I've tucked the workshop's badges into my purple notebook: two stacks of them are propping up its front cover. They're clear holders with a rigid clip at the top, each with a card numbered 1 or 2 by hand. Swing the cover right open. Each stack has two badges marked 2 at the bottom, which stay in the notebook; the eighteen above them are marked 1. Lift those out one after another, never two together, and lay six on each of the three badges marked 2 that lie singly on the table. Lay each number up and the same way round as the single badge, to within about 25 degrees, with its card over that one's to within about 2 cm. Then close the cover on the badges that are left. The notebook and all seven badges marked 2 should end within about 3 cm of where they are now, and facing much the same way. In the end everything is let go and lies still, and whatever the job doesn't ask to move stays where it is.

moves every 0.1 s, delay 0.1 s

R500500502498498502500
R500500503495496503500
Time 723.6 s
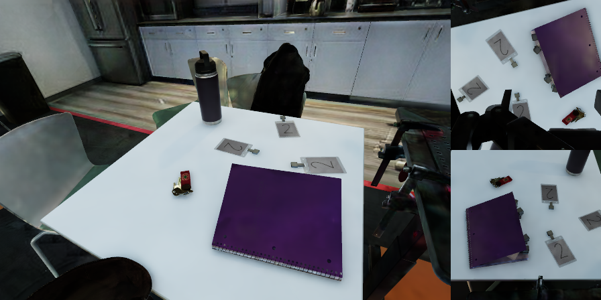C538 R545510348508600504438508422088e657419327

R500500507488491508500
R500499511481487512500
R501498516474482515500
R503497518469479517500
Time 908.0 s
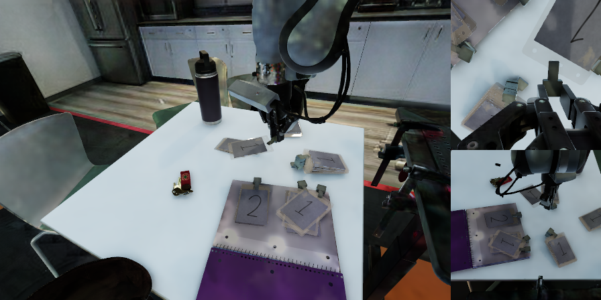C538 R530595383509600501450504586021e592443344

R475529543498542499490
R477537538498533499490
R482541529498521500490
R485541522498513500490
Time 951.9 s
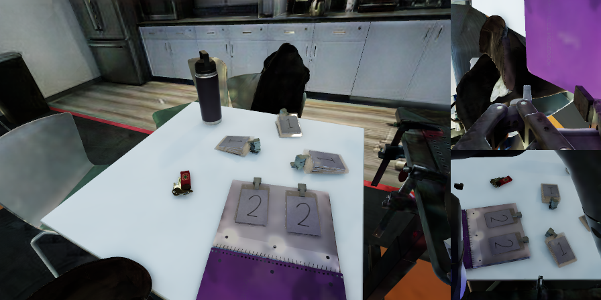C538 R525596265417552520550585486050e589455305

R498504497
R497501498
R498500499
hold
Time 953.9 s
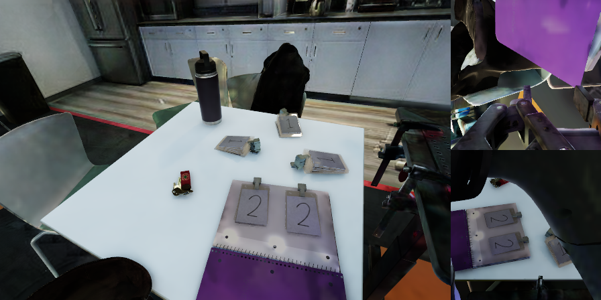C538 R538608251417555509555584497050e587464297

R498521496
R496515499
R495511500
R496506500
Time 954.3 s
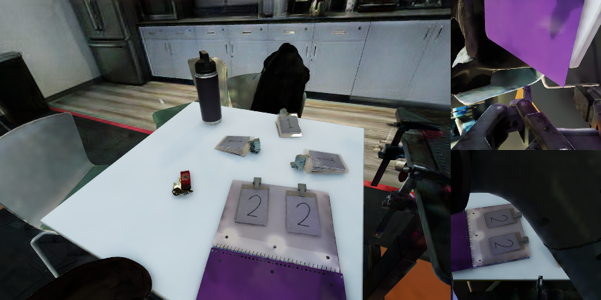C538 R538614249417555509555583498050e585469295

R497503500
R498501500
hold
hold
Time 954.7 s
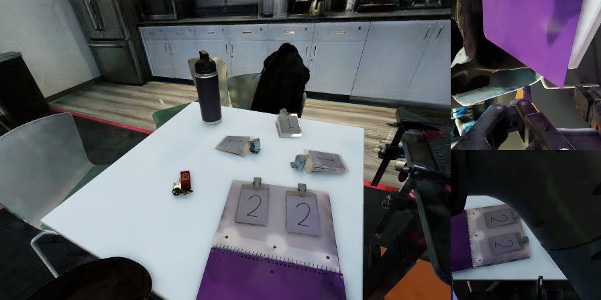C538 R537615249417555509555584498050e585470295

hold
hold
hold
hold
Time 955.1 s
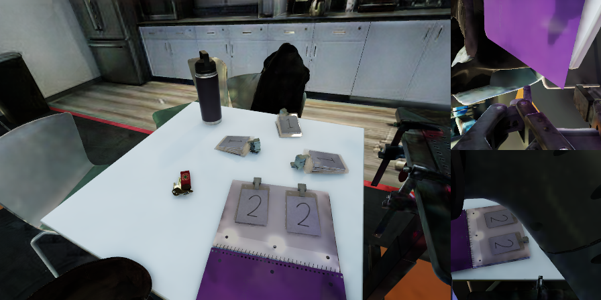C538 R537615249416554509554584499050e585470294

hold
R498503502
R495506504
R490509504
R486513504
R484513502
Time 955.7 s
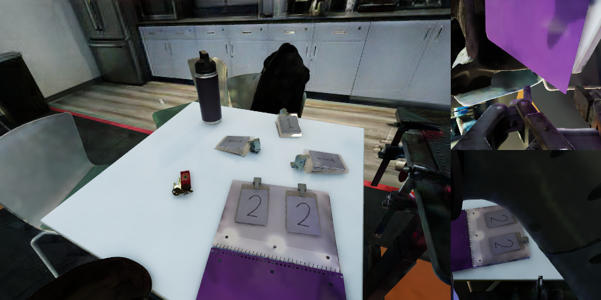C538 R534616251416553509553585499050e585471294

R484513501
R487510500498500497500
R489508500498500497500
R492504501497500496500
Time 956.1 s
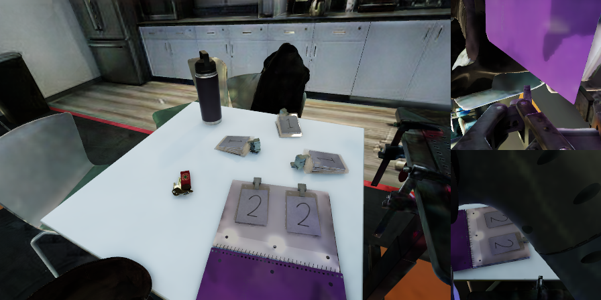C538 R530618251415553509553585499050e584474294

R495501501497501495500
R498495502493502494500
R499489502490503493500
R501479504485505492500
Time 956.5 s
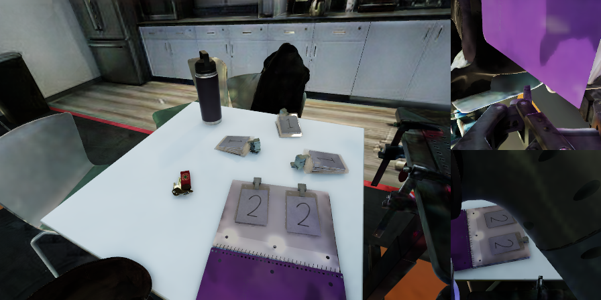C538 R528618251417556508556583495050e583473297

R502471507482507492500
R504465511480510492500
R506461514478512493500
R509458516476514493500
